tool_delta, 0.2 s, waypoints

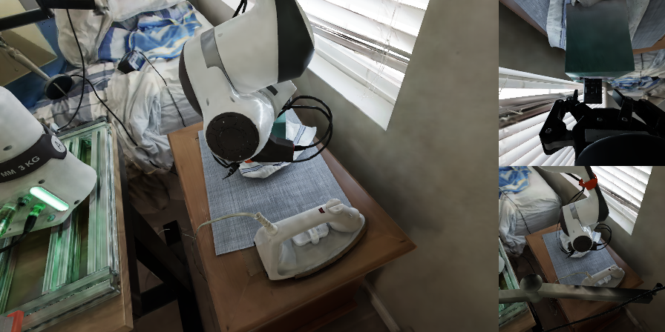R -20 363 546, 8 44 89, -100 0 9, 82. Camera 542, -10 74 67, 99 14 0

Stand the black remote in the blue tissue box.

R497501499500499500501
